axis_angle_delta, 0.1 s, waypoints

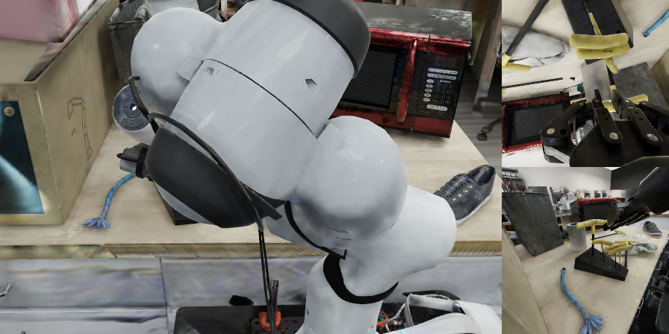R 405 263 169, 80 -13 -59, 29 94 19, 24. Camera -546 159 687, 85 -3 -53, -3 -100 0

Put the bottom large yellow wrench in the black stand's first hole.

position: -1.7 -3.7 -2.1; rotation: 0.80 0.60 -0.08 17.9; gripper: 2.3
